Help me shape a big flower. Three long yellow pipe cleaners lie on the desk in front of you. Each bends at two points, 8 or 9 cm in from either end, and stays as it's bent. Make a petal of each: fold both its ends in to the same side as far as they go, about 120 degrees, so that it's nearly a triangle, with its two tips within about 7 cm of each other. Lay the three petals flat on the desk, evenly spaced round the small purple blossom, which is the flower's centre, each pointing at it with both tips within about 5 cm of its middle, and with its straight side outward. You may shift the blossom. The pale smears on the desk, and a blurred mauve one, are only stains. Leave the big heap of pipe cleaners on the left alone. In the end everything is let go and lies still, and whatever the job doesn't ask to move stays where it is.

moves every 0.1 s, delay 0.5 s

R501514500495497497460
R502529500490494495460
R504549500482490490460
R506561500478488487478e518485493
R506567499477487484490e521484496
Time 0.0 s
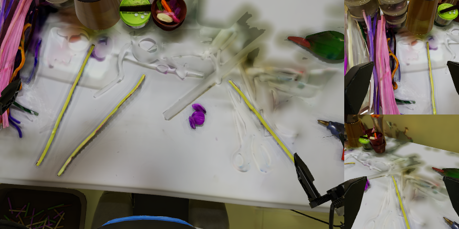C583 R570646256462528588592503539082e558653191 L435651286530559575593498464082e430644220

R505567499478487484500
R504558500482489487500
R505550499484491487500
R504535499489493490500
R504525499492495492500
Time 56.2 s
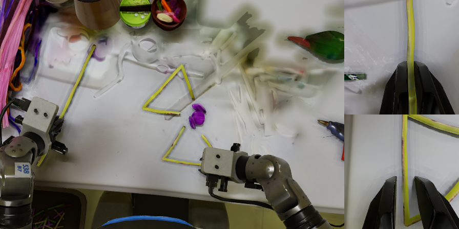C583 R526698246435576504514507599019e574645205 L450698272524581553592499461007e442657206

R500486500 L500502498
R500473500 L500503497
R500457503 L500488497
R499449505 L500473497
R502452521501497501500 L515459500500510500495
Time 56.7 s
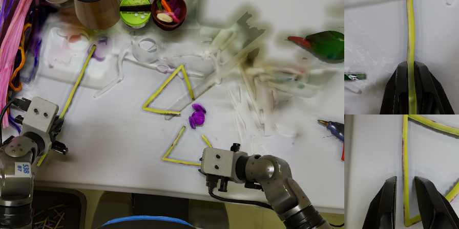C583 R526698246434575504514507599019e574644205 L450698272524582553592498461006e441657206

R505459535501495500500 L530453505502520499495
R508476550502494500500 L548468505501532499495
R511492553500494499500 L560485503499539499495
R511503548500494499500 L565497502498543499495
R511506542500495498500 L566500502498544499495
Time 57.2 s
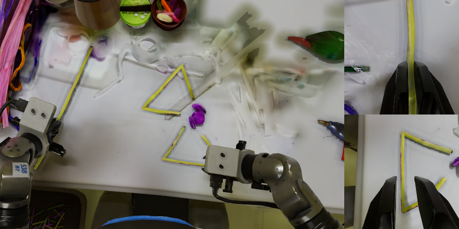C583 R527682248435576504512505599019e577641209 L450692271523583551592499460006e439655209

R510506531500497498500 L564502500497544500495
R508503524501498499500 L561503499497543501495
R506501513 L550504499498537502495
R504498508 L544504499498532501495
R502497505 L530503500499523501495
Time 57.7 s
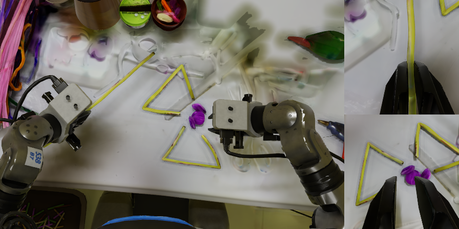C583 R529676270435576499501502600019e576640226 L474682275547582533557500418006e436649223

R501496505e503491504 L522500501500516500495
R501496505e503491504 L510499502501508500495
R500495504 L506496503501504500495
R499497503 L502495504
R501497503 L502494504
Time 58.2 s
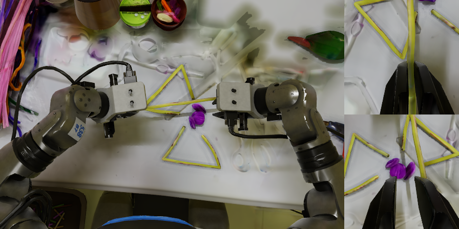C583 R531678274436576498499502600019e573640231 L496683275556583502507498400006e442646239

R501497503 L502494504
R500498502 L502494505
L502495504
L501496503
L501497502
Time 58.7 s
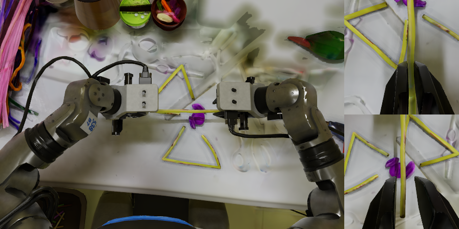C583 R531678275436577498498502600019e574638232 L498684274555583497500496400006e444645242

L501498501
hold
hold
hold
R500515498500500500540
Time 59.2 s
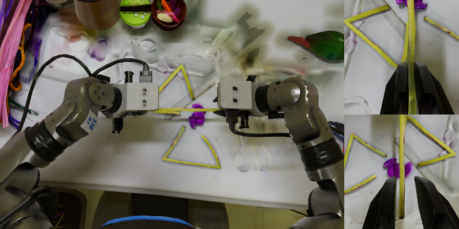C583 R531677275436577499499501600019e574638232 L498683275555583498500498400006e444645243

R501529496500500500540
R504531478499500499527
R509525462500499498508
R498511451
R485500453503498500500
R466496463
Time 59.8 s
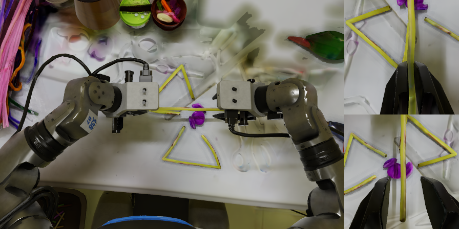C583 R531679275435576499499501600042e574638231 L498683275556583498500498400006e445645243

R455497473
R455500487
R463503494
R478509498
R488513497
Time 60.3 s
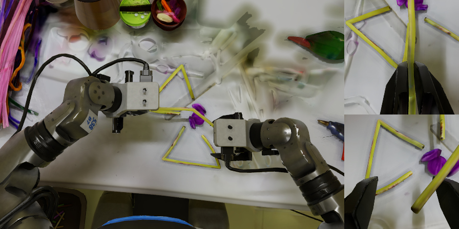C583 R530687258436577498499502600059e577640220 L498683275556583498500498400006e445645243

R493510496
R495505497
R495501497
R495500497
R495500497
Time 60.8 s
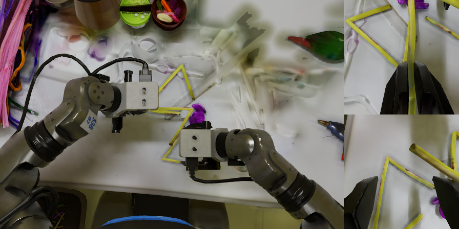C583 R515688255437577499499501600059e573645222 L498683275555583499501498400006e444645243

R495500497
R496499497
R496499497
R496498498
R507497493500499502461
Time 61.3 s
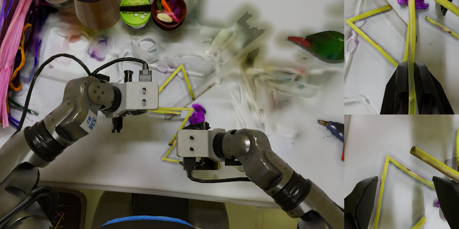C583 R515689255437578499500502600059e572646222 L498683275555583499500498400006e444645243

R518495488500499502461
R519481491500500501473
R515467500500502499492 L496502502
R501466513500501500500 L497501501
R495474524499502501500 L497501501
